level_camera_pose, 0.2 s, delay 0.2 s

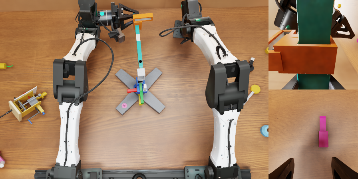R 213 841 570, 1 85 52, 99 4 -10, 49. L 7 731 562, 100 -1 8, 1 100 0, 30. Camera 913, 0 94 34, 100 0 0
R553710392501585552599504490049 L502683390600499508501600500030

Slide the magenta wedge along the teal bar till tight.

R558713393505586550599500489050 L502683391600499508501600499000
